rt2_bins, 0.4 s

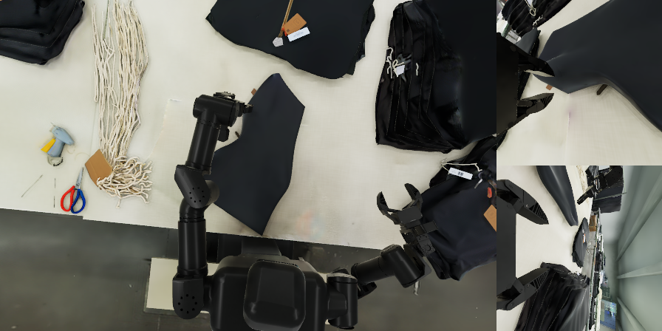R 367 -441 200, 90 36 -26, 38 -92 2, 94. L 648 117 78, 28 -36 -89, 27 92 -28, 41. Camera 371 90 1232, 3 0 -100, 7 -100 1

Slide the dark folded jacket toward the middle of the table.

0 128 128 128 128 128 128 0 131 126 123 161 114 82 147
